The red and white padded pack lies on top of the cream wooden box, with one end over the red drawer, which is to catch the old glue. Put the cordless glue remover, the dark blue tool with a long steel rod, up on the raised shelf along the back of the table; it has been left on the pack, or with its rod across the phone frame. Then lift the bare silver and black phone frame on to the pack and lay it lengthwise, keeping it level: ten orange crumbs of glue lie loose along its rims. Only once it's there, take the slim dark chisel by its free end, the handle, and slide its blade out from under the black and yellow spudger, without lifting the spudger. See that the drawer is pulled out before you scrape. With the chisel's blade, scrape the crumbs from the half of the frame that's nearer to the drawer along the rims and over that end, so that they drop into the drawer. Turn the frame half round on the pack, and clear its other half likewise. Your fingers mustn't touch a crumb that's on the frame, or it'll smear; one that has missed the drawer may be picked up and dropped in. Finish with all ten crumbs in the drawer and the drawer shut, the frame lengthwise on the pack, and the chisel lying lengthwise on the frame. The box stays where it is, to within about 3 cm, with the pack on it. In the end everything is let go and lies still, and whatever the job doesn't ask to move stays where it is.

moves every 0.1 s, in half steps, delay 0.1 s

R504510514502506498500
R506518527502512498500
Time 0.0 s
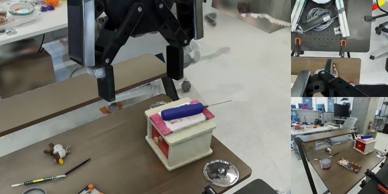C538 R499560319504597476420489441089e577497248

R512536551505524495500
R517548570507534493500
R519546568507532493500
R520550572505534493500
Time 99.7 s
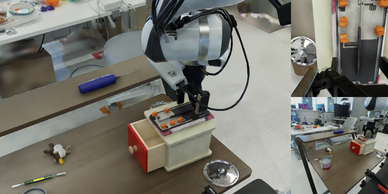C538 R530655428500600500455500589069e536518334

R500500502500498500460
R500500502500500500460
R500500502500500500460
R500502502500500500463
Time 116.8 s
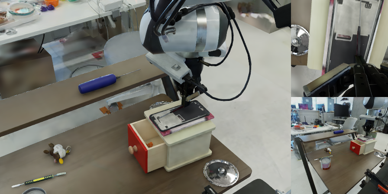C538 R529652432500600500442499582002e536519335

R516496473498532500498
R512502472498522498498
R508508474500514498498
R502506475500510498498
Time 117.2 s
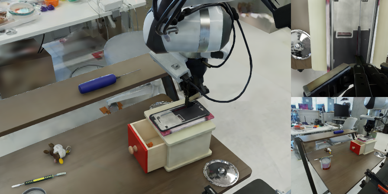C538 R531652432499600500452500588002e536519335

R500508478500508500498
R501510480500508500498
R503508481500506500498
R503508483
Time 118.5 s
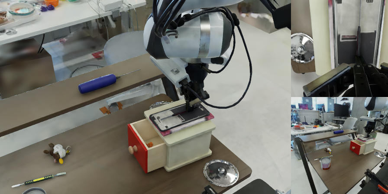C538 R531655430499600500455500589002e536519335

R499496494
R501496496
R502496500
R502496502
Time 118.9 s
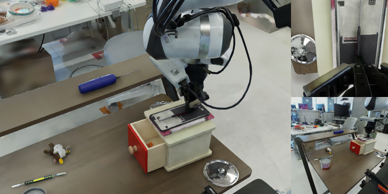C538 R531655429499600500455500590002e536519334

R501496504
R501496504
hold
hold
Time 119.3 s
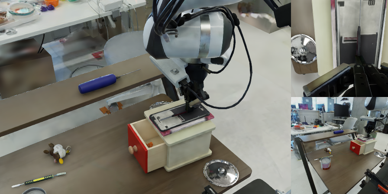C538 R531654429499600500456500590002e536518334

hold
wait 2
R502500502500500498520
R502500502500500498520
R500500502500500498518
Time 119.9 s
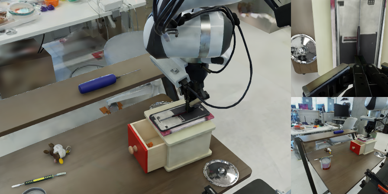C538 R531654429499600500456500590009e536518334

R500500500500500498509
R500484500
R500466500
R489444494
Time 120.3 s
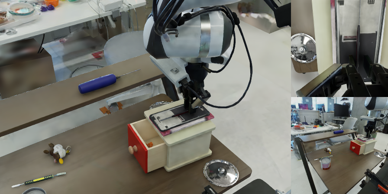C538 R531653429500600500455500590023e536518333

R477426485500500498500
R457442470499500494500
R447466460501500492500
R446490454501502492500
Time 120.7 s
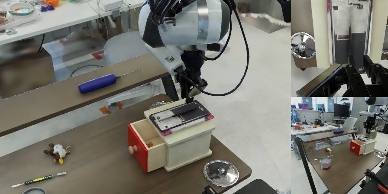C538 R528644430502600503455498589023e535514329

R455504457499502492500
R470506466501502494500
R482504477
R487502482
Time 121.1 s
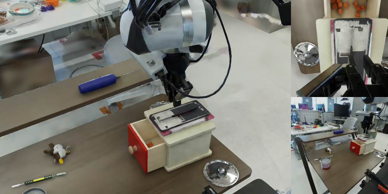C538 R519644424506600502456501590023e531513326

R490500485504500497500
R488500488
R486500486
R484500486504500497500
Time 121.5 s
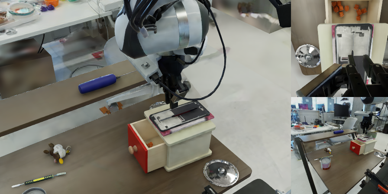C538 R517644423507600503456501590023e530512325

R488500488
R493500491
R499500492
R503500495
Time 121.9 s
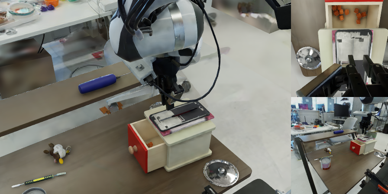C538 R515644422509600503456501590023e529512324

R503500495
R501500496
R501500496
hold
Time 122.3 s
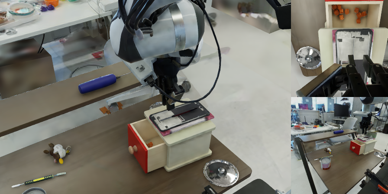C538 R515644422509600504456500590023e529512324

hold
hold
hold
hold
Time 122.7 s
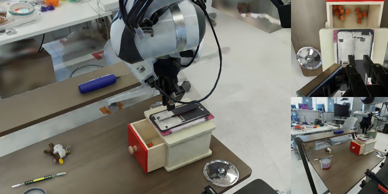C538 R515644421508600504456500590023e529511323

hold
R485502494502500498500
R472504488501500496500
R448506476503500491500
R430508467504500489500
R438508469504500489500
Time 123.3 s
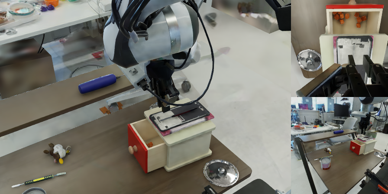C538 R512644420510599505456500590023e528511322

R436516470506502489484
R439524471506502489484
R437532472506502487487
R437548474506500487500
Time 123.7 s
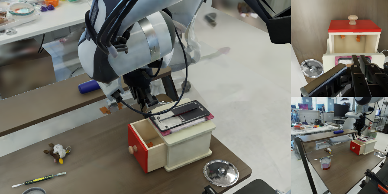C538 R499645412516598508456500590008e521511318

R438562477506500487500
R441572483506500487500
R446580490508502485500
R449586496508502485494
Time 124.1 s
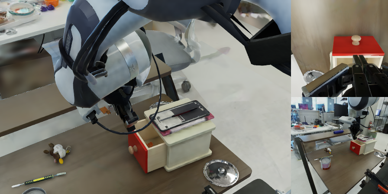C538 R490651406520597510456500590006e515514315

R452584504508500485514
R466566514506500487500
R479562522506500489500
R488558528506500489494
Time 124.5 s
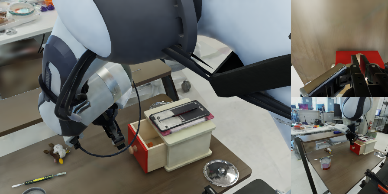C538 R483662401526596512457501590016e506521315

R494556527507500491486
R494554525507500491487
R494548523505498491500
R491540522503498493500
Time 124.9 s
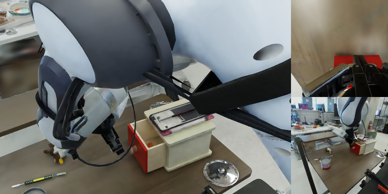C538 R482668402530594514457500590006e502526316

R493534521503498493500
R495532521503500495500
R495534521503500495494
R497536521503500495514
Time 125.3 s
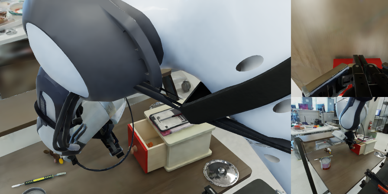C538 R482671402531594515457500590005e500529316

R497534519503498493500
R495528519
R495522517501498496494
R495518517502498498486
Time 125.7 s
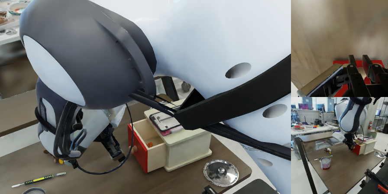C538 R482673402533593516457500590020e499531316

R495516517502500498487
R497516517
R496516515
R497514509
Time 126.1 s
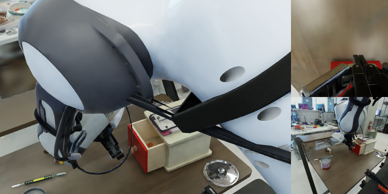C538 R482674404533593516456499590006e498532317

R499508504
hold
hold
R501496496
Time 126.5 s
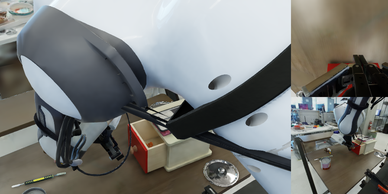C538 R482676405534593517456499590006e497535317

R501496496
R501496494
R501496494
R501496494
R501496494
R501496496
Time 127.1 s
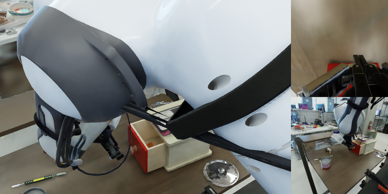C538 R482676405534593517457499590006e497535317

R499496496
R499496496
R500496498
R500498498
hold
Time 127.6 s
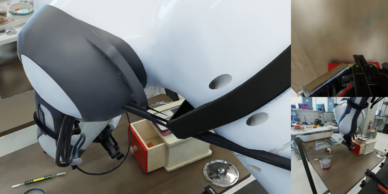C538 R482676405534593517457500590006e497535317

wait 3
R509502503
R517504507
R528506512
R535506515
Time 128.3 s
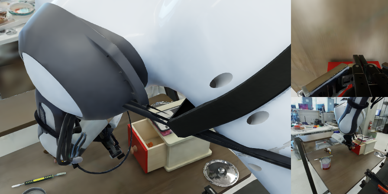C538 R483675406534593516457500590006e498534318

R541506518501498496494
R544506519503498495514
R546504523505498493500
R551504526507496491500
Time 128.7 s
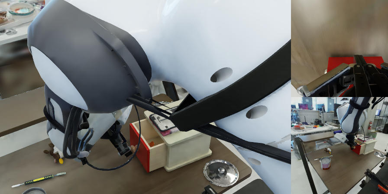C538 R488676408535592515458501591008e499534319

R553504530509496491494
R554506534510494488486
R541508528509494491487
R535510529509494491500
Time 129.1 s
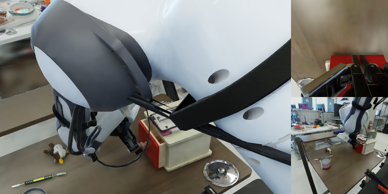C538 R494675410538591515459502591010e499534320

R531510528509494493500
R531510528509492493500
R529510528509492493500
R524510526509492494494
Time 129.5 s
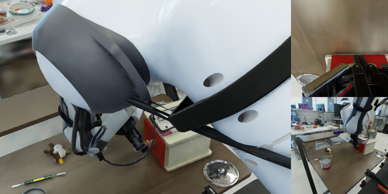C538 R499675412541590516460503591006e499535320

R522510527509492494514
R522510527509492494500
R522508527509492494500
R521508527509492494494
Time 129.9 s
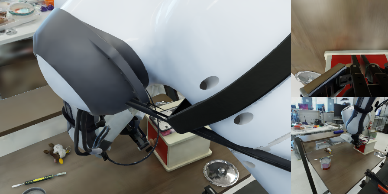C538 R502675413543589516460503591016e499536321

R516508524508492497486
R511508520508492497487
R509508519508492497500
R507508519508492497500
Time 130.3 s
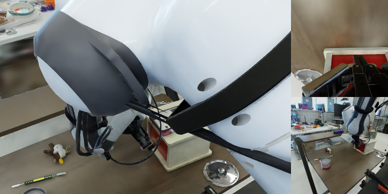C538 R504675414543589517460503591006e499536321

R507508519508492497500
R507508519508492499500
R506508515506494499494
R504506510504498497514
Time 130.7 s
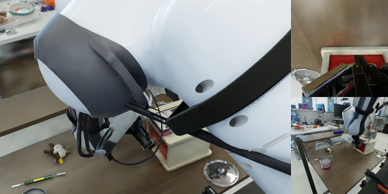C538 R504676415543588519457501590005e499537321

R503502504
hold
R498496502502500500494
R494496501502502500486
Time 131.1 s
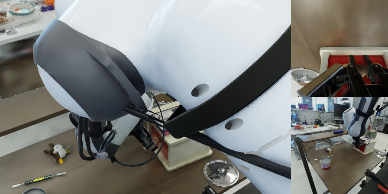C538 R505677416544588520456501590020e498538321

R494498501502502500487
hold
hold
hold
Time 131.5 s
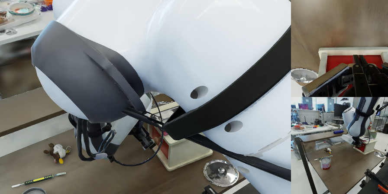C538 R504676416544587521457500590006e498538321

hold
R489494494
R478488487
R458466478498500502494
R445444472495500505514
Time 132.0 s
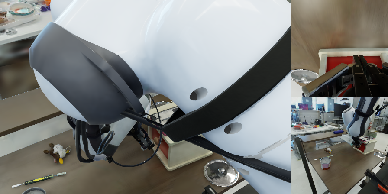C538 R503676416543587522456499590005e498538320

R444422468491502509540
R448404466490502514540
R463412469490504514540
R476426465488502514540
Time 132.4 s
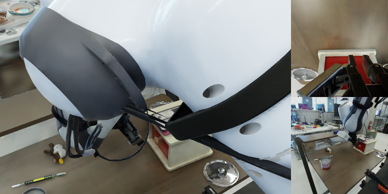C538 R494668414541588522456498590025e498533317

R492454465487500510540
R498476464489500506540
R503490465489500506540
R501496469490500504534
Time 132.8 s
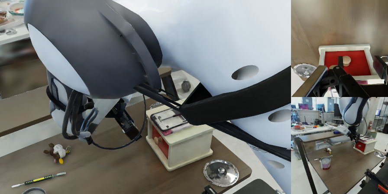C538 R492661414538590521457497590060e501527315

R500496472490500504525
R498494474491500506516
R496492476491500506508
R497492484493500505500
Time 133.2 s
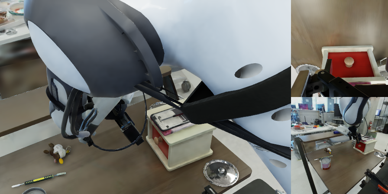C538 R492661412538590520457499590089e501527315

R501494492
hold
hold
R503504504
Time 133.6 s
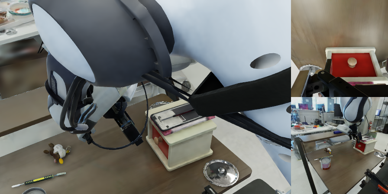C538 R492660410536592517457500590089e503524314

R500504502
R498504502
R496502503
R499502504
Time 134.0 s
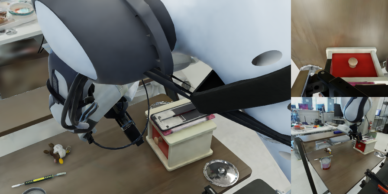C538 R492660410536592517457501590089e503524315

R499502504
R499502504
R499502504
R499502504
R499502504
R499502504
R499502504
R499502504
R499502504
R499502504
R499502504
R499502504
R499500504
R499500504
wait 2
